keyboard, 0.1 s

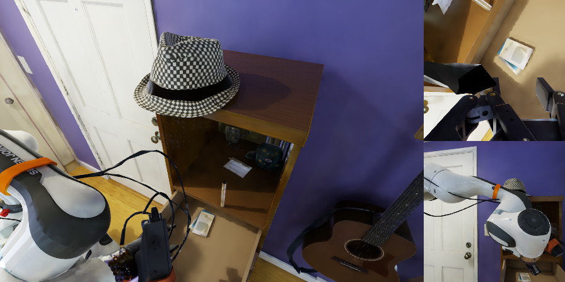R -100 530 240, 38 65 66, 18 65 -74, 47. Camera 202, 1 64 77, 100 -1 0

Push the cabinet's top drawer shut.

> a7 s11 k2 q4 l3 x12
